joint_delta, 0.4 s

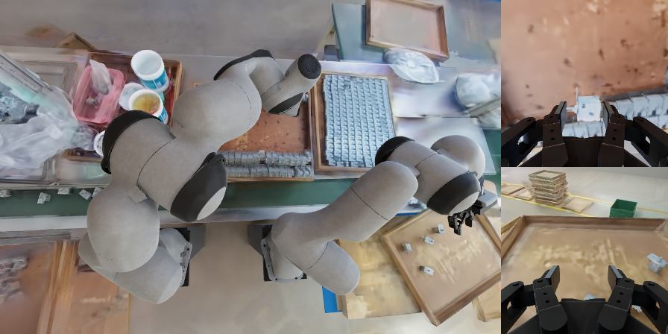R joints -41 55 -42 -94 -41 136 73, 33 -957 112, -78 -38 -51, -44 90 0, 58. L joints -32 28 -10 -102 21 137 90, 539 -207 167, 23 2 -97, 17 98 6, 43. Camera 82 0 960, 24 -11 -96, -3 -99 10

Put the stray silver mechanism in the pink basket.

R500500500500500500500499 L553420475488419445588460
